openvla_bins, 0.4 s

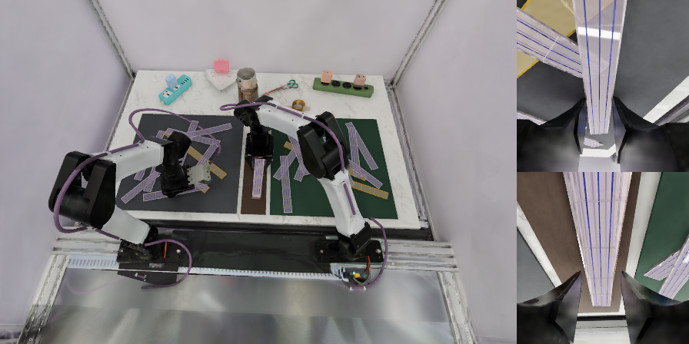R 2 -23 972, 2 51 86, 100 5 -5, 42. L -295 65 941, 0 50 87, 21 85 -49, 27. Camera 866, -1 -49 -87

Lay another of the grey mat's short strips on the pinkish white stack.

137 112 95 128 128 128 129 128 119 110 128 128 128 59
